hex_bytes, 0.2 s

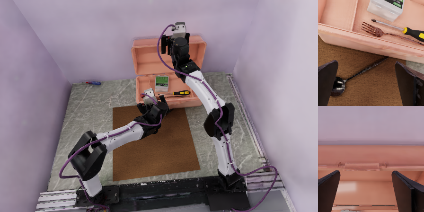R 59 566 756, -9 0 100, 100 0 9, 77. L -31 777 507, -6 38 92, 94 -30 18, 85. Camera 946, -2 84 55, 100 2 0

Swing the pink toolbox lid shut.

7FD7F68208008008001847F37E87D37FB7F17E2000
